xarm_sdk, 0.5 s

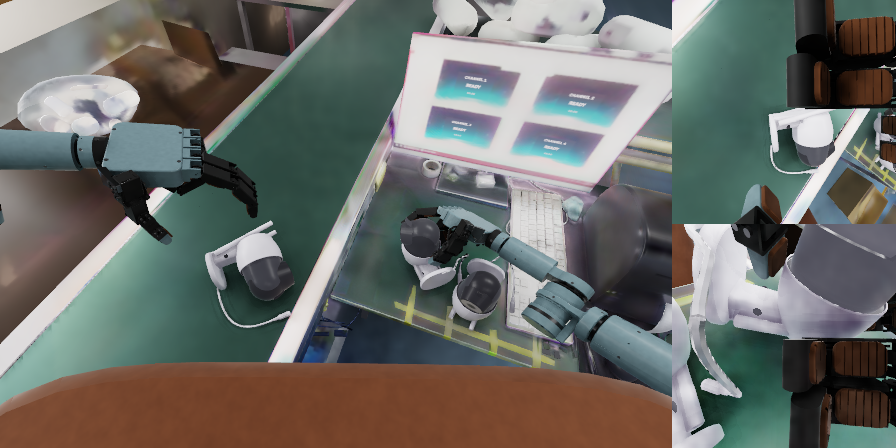R 473 -188 76, -44 49 -75, -90 -26 35, 80, tips -68 -62 114, -98 -160 117, -73 -168 115, -14 -81 61, 5 -91 52. L 378 234 301, -18 15 -97, 60 -77 -23, 119, tips -78 57 118, -107 190 104, -82 202 100, -12 82 61, 8 91 52. Base. Camera 62 3 692, 62 2 -79, 1 -100 -1
right.set_servo_cartesian([472.5, -188.3, 76.0, 154.8, 33.7, -88.5])
right.set_gripper_position(470)
right.move_thumb(-67.8, -62.3, 114.1)
right.move_index(-98.3, -159.9, 117.5)
right.move_middle(-72.7, -168.5, 114.8)
right.move_ring(-14.0, -80.9, 60.5)
right.move_little(5.5, -91.4, 52.0)
left.set_servo_cartesian([378.3, 234.3, 301.0, -166.9, 2.8, 38.8])
left.set_gripper_position(685)
left.move_thumb(-78.4, 57.1, 117.7)
left.move_index(-106.6, 189.7, 104.0)
left.move_middle(-81.6, 201.7, 100.2)
left.move_ring(-12.1, 82.2, 60.6)
left.move_little(8.3, 91.2, 51.7)
base.move(0.0, 0.0, 0.0)

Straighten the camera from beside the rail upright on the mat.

right.set_servo_cartesian([471.6, -192.9, 69.5, 154.1, 33.2, -89.4])
right.set_gripper_position(189)
right.move_thumb(-68.4, -62.3, 114.3)
right.move_index(-98.2, -159.8, 117.5)
right.move_middle(-72.6, -168.3, 114.8)
right.move_ring(-14.0, -81.0, 60.8)
right.move_little(5.5, -91.3, 51.9)
left.set_servo_cartesian([378.4, 234.3, 300.8, -166.8, 2.8, 38.8])
left.set_gripper_position(686)
left.move_thumb(-78.1, 57.1, 117.6)
left.move_ring(-12.1, 82.4, 61.0)
left.move_little(8.3, 91.3, 51.9)
base.move(0.1, 0.0, 0.0)
